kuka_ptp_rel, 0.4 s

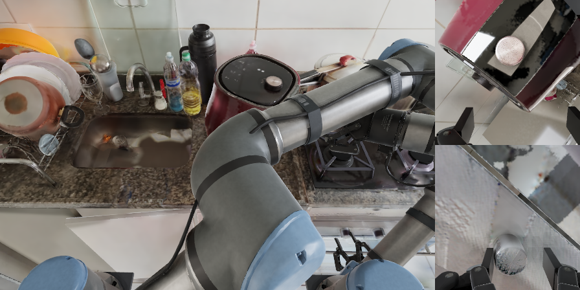R joints -139 -179 -140 -38 210 -40, 247 -438 -178, 98 19 2, -13 74 -66, 51. L joints -154 -142 -32 -158 147 -17, 355 -235 312, 54 80 -26, -73 29 -62, 88. Camera -110 -5 751, 64 1 -77, 1 -100 -1

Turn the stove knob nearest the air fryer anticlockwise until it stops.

R: PTP_REL {A1 -0.71, A2 1.38, A3 -0.11, A4 -1.54, A5 -0.82, A6 -5.47}
R: GRIP(50.4)
L: GRIP(87.4)
